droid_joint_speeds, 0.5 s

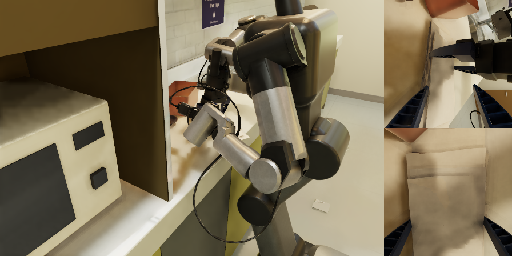R joints -79 -44 78 -121 -67 86 27, 295 -72 24, 17 -6 -98, -36 -93 0, 102. L joints 21 24 -10 -137 -109 -57 -103, 251 21 75, 40 -84 -37, -13 -45 88, 66. Camera -229 878 554, 48 -74 -47, -84 -55 0

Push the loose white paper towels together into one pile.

[-0.01, 0.00, -0.01, -0.01, -0.01, 0.01, 0.00, 0.00, 0.00, 0.00, 0.00, 0.00, 0.00, 0.00, 0.00, 0.35]
